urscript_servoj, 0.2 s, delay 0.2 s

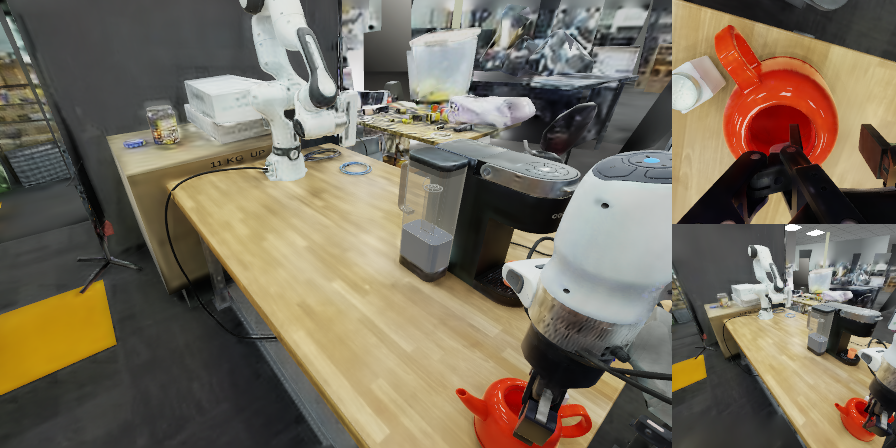R joints 46 9 4 -152 0 162 22, 273 323 104, 0 1 -100, -44 90 1, 47. Camera 165 645 536, 78 -37 -50, -44 -90 -2
servoj([0.8006, 0.1574, 0.0615, -2.6561, -0.0076, 2.8252, 0.3821])
rq_move(119)

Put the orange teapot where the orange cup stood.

servoj([0.7983, 0.2684, 0.0558, -2.6193, -0.0196, 2.8916, 0.3688])
rq_move(122)
